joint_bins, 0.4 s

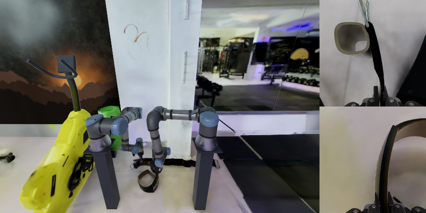R joints -19 -185 -95 2 105 -98, 198 -8 119, -29 -4 -96, 20 97 -10, 13. L joints -98 -190 -90 8 89 -109, 419 192 78, -3 -1 -100, 98 20 -3, 8. Camera -740 -78 1212, 94 2 -34, 2 -100 -2

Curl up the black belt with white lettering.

120 130 130 120 126 111 1 134 125 118 142 127 92 0
